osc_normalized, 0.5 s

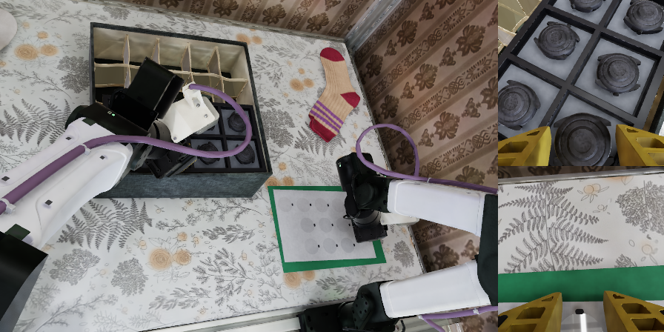R 189 -431 22, -2 -70 -71, -100 5 -1, 26. L 324 26 129, 34 -58 -74, -87 -49 -1, 40. Camera 2 197 723, 39 -41 -82, -18 -91 38

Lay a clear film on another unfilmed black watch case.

[-0.006, -0.003, -0.007, 0.001, 0.018, -0.005, 0.46, 0.002, 0.002, 0.002, -0.002, 0.004, 0.008, -0.13]
